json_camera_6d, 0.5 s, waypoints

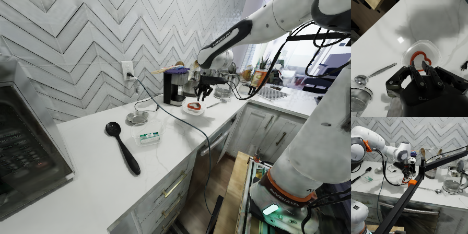R 176 -122 799, -10 83 55, -98 2 -21, 32. Camera 409, 6 -85 -53
{"arm": {"position": [0.176, -0.122, 0.799], "rotation": [0.187, 0.558, -0.809, -0.977, 0.019, -0.213], "gripper": 0.032}}

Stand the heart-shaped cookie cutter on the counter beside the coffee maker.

{"arm": {"position": [0.183, -0.131, 0.818], "rotation": [0.119, 0.535, -0.837, -0.991, 0.010, -0.134], "gripper": 0.032}}
